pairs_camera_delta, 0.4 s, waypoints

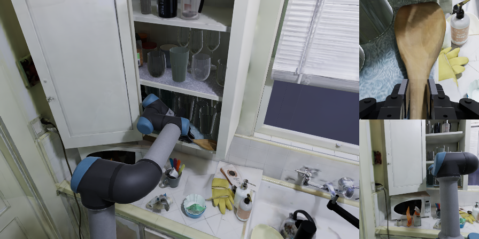R 55 95 1255, 68 64 36, -32 71 -63, 18. Camera 1192, 1 -81 -58

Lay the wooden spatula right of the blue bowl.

position x=-58 y=-12 z=-150 grip=-18
